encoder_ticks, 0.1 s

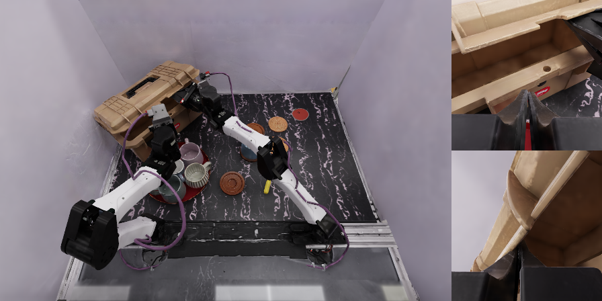R joints 44 157 147 16 -8 67, 507 255 251, 62 78 11, 38 -18 -91, 0. L joints -21 69 36 28 -42 -4, 372 276 231, 93 35 -6, 35 -94 3, 0. Camera -125 23 852, 51 2 -86, 0 -100 -3
2547,3839,3724,2232,1959,2812,0,1804,2828,2452,2372,1569,2000,0

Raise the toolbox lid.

2547,3839,3724,2232,1958,2812,0,1802,2832,2451,2365,1549,2000,0
